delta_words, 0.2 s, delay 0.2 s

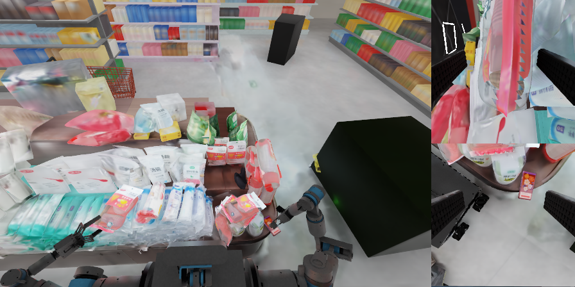R 354 1073 441, -7 98 21, 78 -7 62, 93. L -604 1057 426, 64 13 76, -1 99 -15, 85. Camera 1520, 1 72 70, 100 -1 0

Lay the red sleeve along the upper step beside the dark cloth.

R right 0 L left 35 up 10 near 43 tipaway 0 open 8
